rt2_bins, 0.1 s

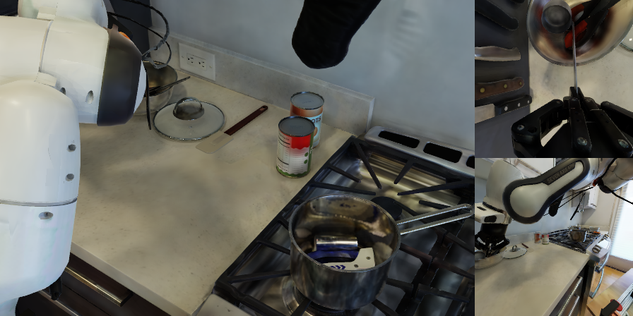R 365 701 114, 22 40 -89, 27 -90 -34, 3. Camera 27 -409 767, 44 66 -61, 83 -55 0

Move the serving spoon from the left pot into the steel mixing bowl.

0 128 128 128 128 128 128 255
